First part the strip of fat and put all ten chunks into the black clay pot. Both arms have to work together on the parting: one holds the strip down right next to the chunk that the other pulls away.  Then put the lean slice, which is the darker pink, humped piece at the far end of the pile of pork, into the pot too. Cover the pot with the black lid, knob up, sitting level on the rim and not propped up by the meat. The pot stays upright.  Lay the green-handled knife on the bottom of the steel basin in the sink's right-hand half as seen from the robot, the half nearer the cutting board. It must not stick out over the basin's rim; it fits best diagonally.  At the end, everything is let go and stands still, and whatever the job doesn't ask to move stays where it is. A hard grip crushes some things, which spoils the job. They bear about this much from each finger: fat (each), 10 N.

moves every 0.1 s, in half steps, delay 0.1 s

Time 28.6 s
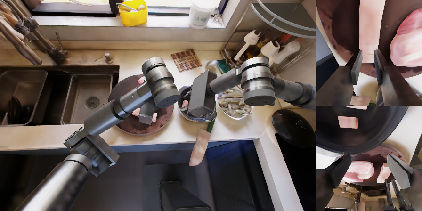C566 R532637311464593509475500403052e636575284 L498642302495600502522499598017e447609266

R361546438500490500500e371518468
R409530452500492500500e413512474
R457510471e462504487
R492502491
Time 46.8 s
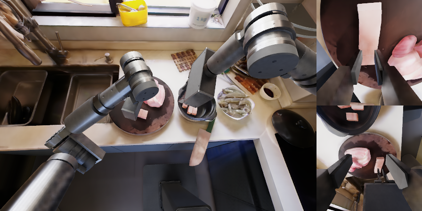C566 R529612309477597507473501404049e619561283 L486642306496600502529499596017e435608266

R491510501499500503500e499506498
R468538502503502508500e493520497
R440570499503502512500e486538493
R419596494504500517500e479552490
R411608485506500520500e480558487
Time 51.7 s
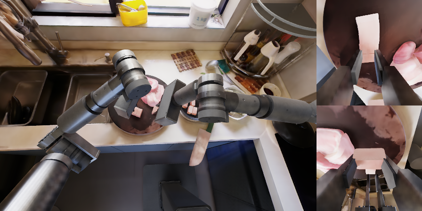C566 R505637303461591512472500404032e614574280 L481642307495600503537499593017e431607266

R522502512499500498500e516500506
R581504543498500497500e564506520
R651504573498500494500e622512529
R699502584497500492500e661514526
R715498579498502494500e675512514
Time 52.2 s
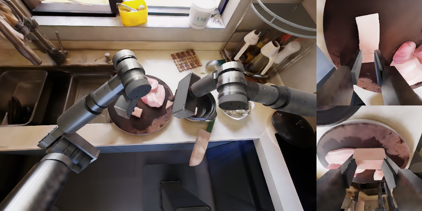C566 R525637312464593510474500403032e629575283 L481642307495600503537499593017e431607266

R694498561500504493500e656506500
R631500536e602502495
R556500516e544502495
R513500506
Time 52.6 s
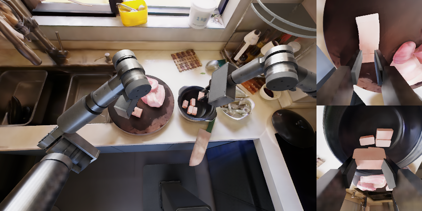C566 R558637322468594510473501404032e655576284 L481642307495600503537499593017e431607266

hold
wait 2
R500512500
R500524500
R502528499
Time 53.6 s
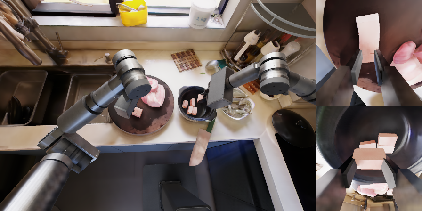C566 R559644322467594510473500404032e656580283 L481642307495600503537499593017e431607266

R501528497
R499530498
R500528500
R502528499
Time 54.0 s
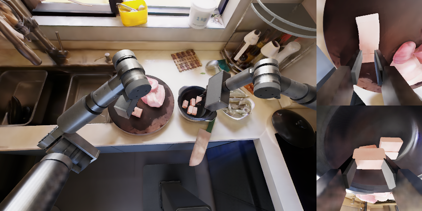C566 R559649322467594510473500404032e656583282 L481642307495600503537499593017e431607266

R501528497
R501526497
R502522499
R500510500500500500512
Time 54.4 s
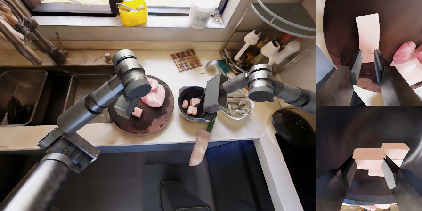C566 R559655322467594510473500404032e656586282 L481642307495600503537499593017e431607266

R499502498500500500512
hold
hold
hold
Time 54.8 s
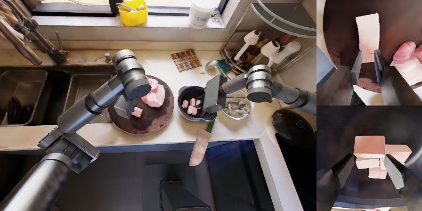C566 R559656322467594510473500404044e656586281 L481642307495600503537499593017e431607266

hold
R500480500
R500460500
R490428499
R480404494
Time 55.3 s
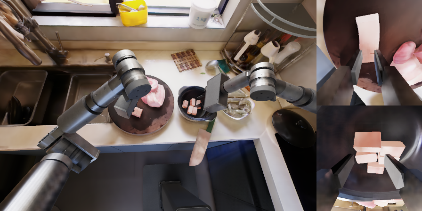C566 R558650321468594509473500404044e655583282 L481642307495600503537499593017e431607266

R458404491
R439412488502500503500
R430416484502500503506
R430418484502500503506
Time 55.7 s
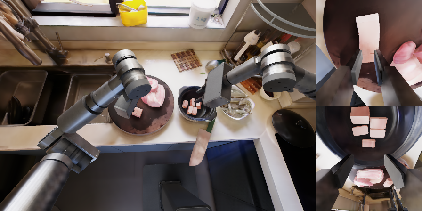C566 R550632319467594510473500404046e648574285 L481642307495600503537499593017e431607266

R429418482
R429418482502500503500
R442436485
R459454489
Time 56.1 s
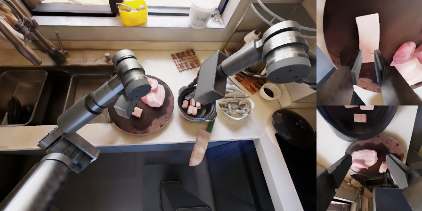C566 R535616315465593511472501404049e636565286 L481642307495600503537499593017e431607266

R480476494
R493492500
hold
hold
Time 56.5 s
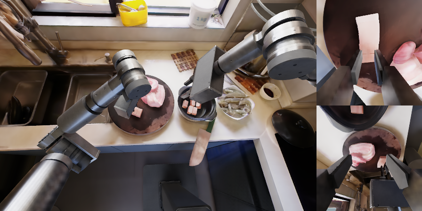C566 R531611314465593511473501404049e631562286 L481642307495600503537499593017e431607266

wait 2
R488510501501502502500e497506499
R458540499502506506500e482520495
R423576496502508511500e463536491
R396602485504508514500e447548485
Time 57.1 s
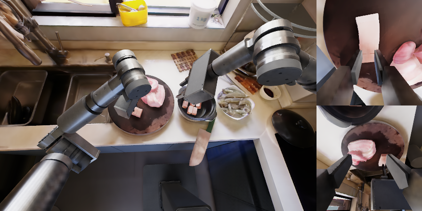C566 R523619315460591514468501405049e627566284 L481642307495600503537499593017e431607266

R382610470507508517500e438554479
R380604457505504518500e437554474
R392590449507498517500e442548474
R411568449504496514500e453536476
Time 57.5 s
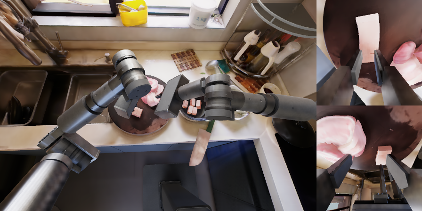C566 R501637310450584520464501407049e618574281 L481642307495600503537499593017e431607266

R446540461501496509500e470522484
R479516483e488510493
R495504496
hold
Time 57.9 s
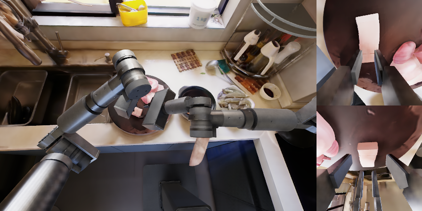C566 R490644304445581520466500406049e611579278 L481642307495600503537499593017e430607266

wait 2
R495508503500498500500 L497510502
R487516506500496500500 L493520504
R484520505500496500500 L494526502
R486522504500496500500 L496526501
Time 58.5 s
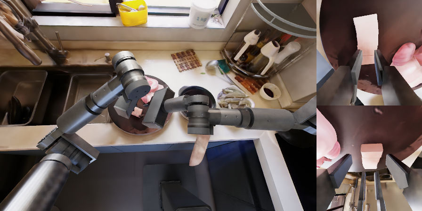C566 R490646306445581520467501406049e610580277 L481644308496600503537499593017e430608265

R489524505 L496526501
R489524502500496500500 L496528501
R493520500500496500495 L497524499
R496518501500500500495e493522490 L499520498
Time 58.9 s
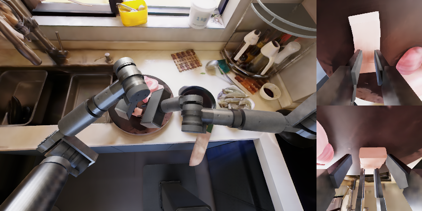C566 R487651307444581518470501405048e607582275 L480649309496600503537499593017e429610263

R497510499500500500484e496518493 L499510498
R498504497497500499485
R500500500500500500494
hold
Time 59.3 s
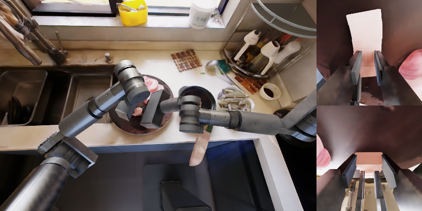C566 R487653307444581518470500405032e607585274 L480651309496600503537499593017e428611263

hold
hold
hold
R506500498
R512500497
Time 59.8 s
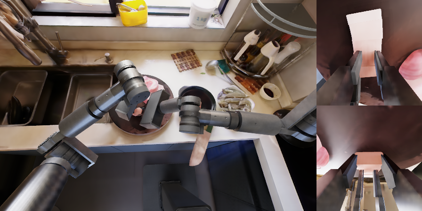C566 R486652306444581518470501404032e607585274 L480651308495600503537499593017e428611263

R517498493
R524496493
R524490496
R521484498
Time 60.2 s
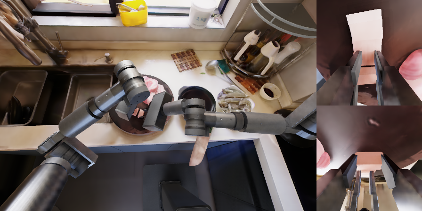C566 R490652304444581517471500404032e611585276 L480651308495600503537499593017e428611263

R519478497
R519478497e522504507 Le507508496
R517474501e518502505 L502492503e512504499
R513470501 L508484504
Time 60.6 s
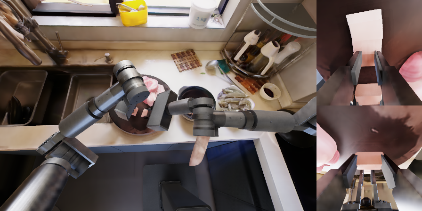C566 R494647303444581518471501404032e616584278 L479651309495600503537499593017e429611263

R517464503 L505476504
R518458505 L502470503
R519456507 L486470504
R519458507 L473472506
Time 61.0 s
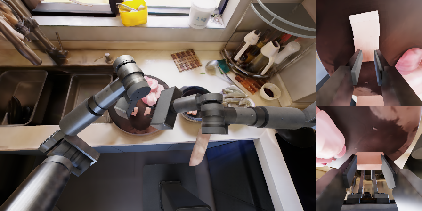C566 R497640303444581518471501404032e619581280 L479647309495600502537500593017e430609264

R516464506 L474476508
R513468506 L479478509
R508482504 L487488506
R502494503 L495496503e489492502
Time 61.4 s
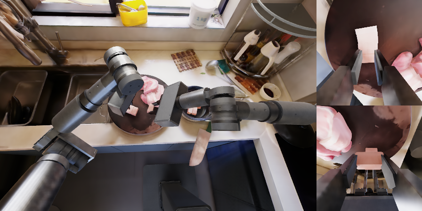C566 R501634304444581518471501404032e622577282 L475642310495600503537499593017e427607265

Le491494501
L496498501
hold
hold
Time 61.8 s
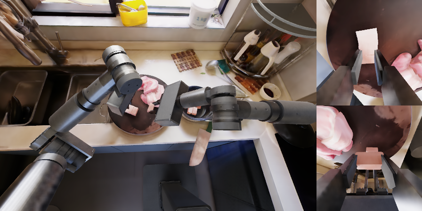C566 R501633304444581518471501404032e623577282 L475642310495600503537499593017e426606265

hold
R515502505498500497500e506500501
R558510515496500486500e523500506
R607518528496502476500e544500509
R646518533493502468500e563498511
R672512528490500463500e572498510
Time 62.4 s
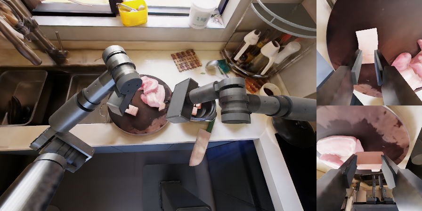C566 R517636307456588515470502405032e629577283 L475642310495600503537499593017e426606265

R676504520489498464500e575498508
R664496512489496469500e573496505
R633492506490498478500e560496501
R582492504494498487500e539498501
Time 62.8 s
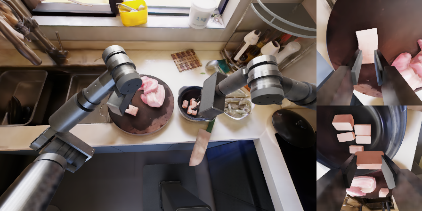C566 R552637310479598507473501404032e642576285 L475642310495600503537499593017e426606265

R531496503e514500500
R504500502
hold
hold
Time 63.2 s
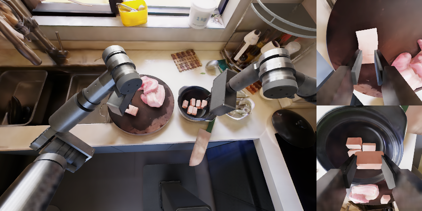C566 R561636311484599505473500404032e647576285 L475642310495600503537499593017e426606265

hold
R500510500
R500520500
R502526499
R502526499
R501526497
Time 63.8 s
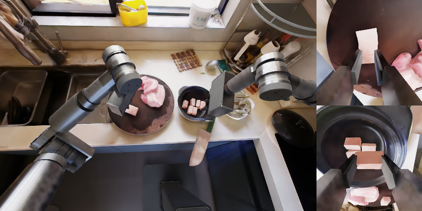C566 R560640311483598505474500404032e647578284 L475642310495600503537499593017e426606265

R499526498
R500528500
R502528499
R502526499
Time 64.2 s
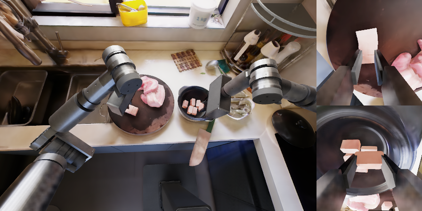C566 R560645311483598505474500404032e647581284 L475642310495600503537499593017e426606265

R502526499
R501526497
R501526497
R499526498
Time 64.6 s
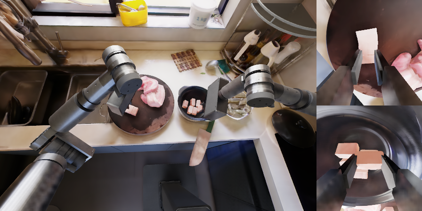C566 R560650311483598505473500404032e648584283 L475642310495600503537499593017e426606265

R502526499
R502522499
R502518499
R502510499500500500513
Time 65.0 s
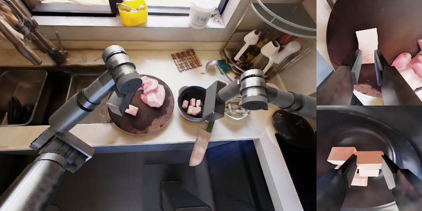C566 R560655311483598505474500404032e648586282 L475642310495600503537499593017e426606265

R500504500500500500513
hold
hold
hold
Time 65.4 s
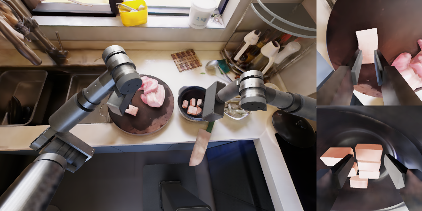C566 R560656311483598505473500404044e648587282 L475642310495600503537499593017e426606265

hold
R499480498
R498460501
R488428508
R479404512
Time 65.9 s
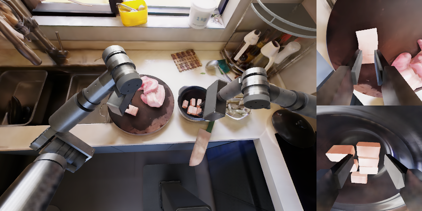C566 R560651311484599504474500403044e647584283 L475642310495600503537499593017e426606265

R455402508502502503500
R436412504503502505500
R427416498503500505505
R426418496503500505505
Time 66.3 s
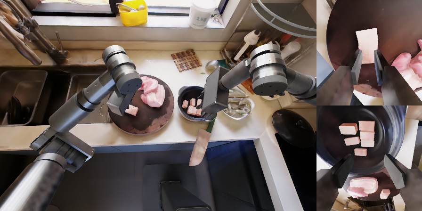C566 R551632312482598506473500404046e638574285 L475642310495600503537499593017e426606265

R426418496502500506500
R427418495502500506500
R442436495
R457454497
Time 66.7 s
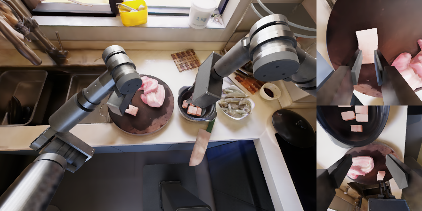C566 R536616311478597507473500404049e626564284 L475642310495600503537499593017e426606265

R476476497
R493492497
hold
hold
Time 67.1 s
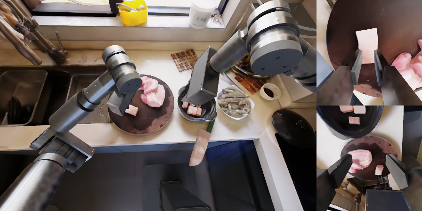C566 R532611310478597507473501404049e620561283 L475642310495600503537499593017e426606265

hold
R494506502501502502500e503504501
R480518506503504505500e500510500
R463536510506506508500e496518498
R447552511506508513500e491524497
R436564511508510516500e488530493
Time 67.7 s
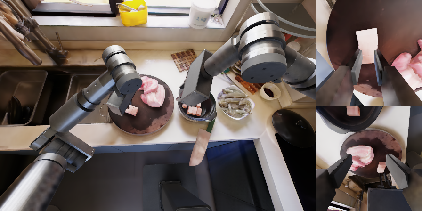C566 R526616312473596511469502405049e620563283 L475642310495600503537499593017e426606265

R427570510509510518500e486532493
R424574505510506519500e482534490
R418572496510504522500e482536490
R419568489507502522500e481536489
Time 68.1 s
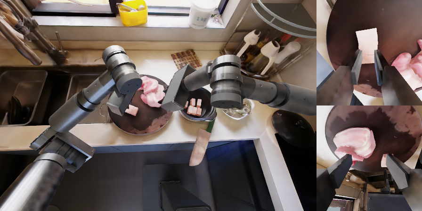C566 R509630315459589521462504408049e617570282 L475642310495600503537499593017e426606265

R422562480507498522500e481534489
R429554473504496521500e485532488
R439544469503494519500e486528490
R450534468504494517500e490522492
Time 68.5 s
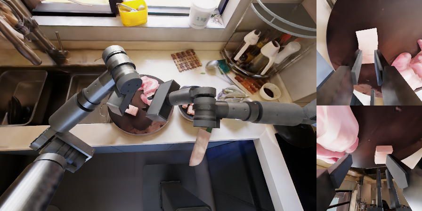C566 R493641311444579524463502407049e614576279 L475642310495600503537499593017e426606265

R464526471502496513500e491516494
R481516482500498507500e495510496
R493508493e496504498
hold
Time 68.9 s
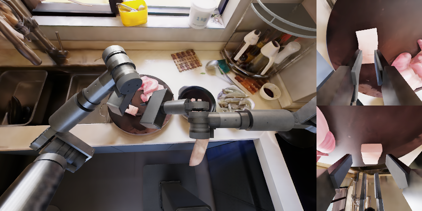C566 R486646307437574524465500406049e612579278 L475642310495600503537499593017e426606265

hold
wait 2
R494506502 L498512501500498500500
R485512503501498502500 L494522502
R482516502 L493526500500496500500
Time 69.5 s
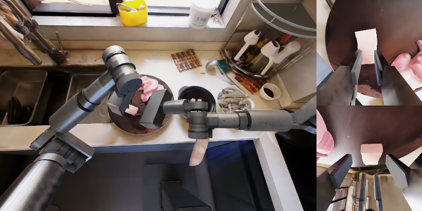C566 R485646307437574524465500406049e611580278 L475643311495600503537499593017e426606265

R484518501501498502500 L493526500
R486518500499498503500e491530487 L494526499
R487520502499498503500e491534487 L496526498498498501500
R490520499499498503495 L499522498
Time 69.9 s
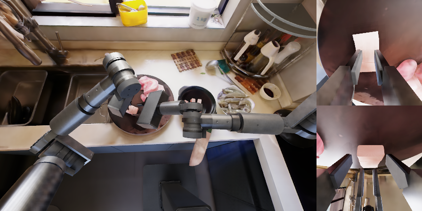C566 R482650308435573523467500406049e609584276 L474648311496600503535499594017e425609263

R494518499500500500495 L499518498
R497510499500500500484 L499510498
R499502498500500500485 L499504498
R500500500500500500494
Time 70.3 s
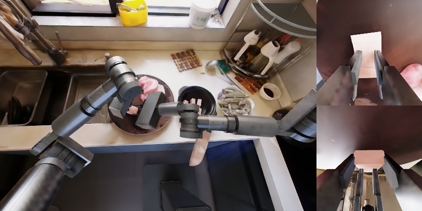C566 R480653308435572523467500406034e608587274 L473651311495600503534499594017e424610262

hold
hold
hold
R506500498
R512500497
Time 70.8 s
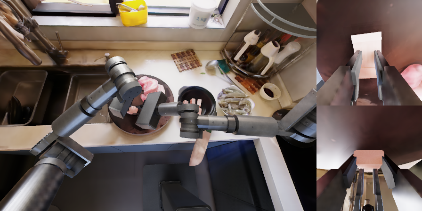C566 R480653307434572523467500406031e608587274 L473651310495600503534499594017e424610262

R520500494
R524498493e528516506
R523490495e528514506
R520484494
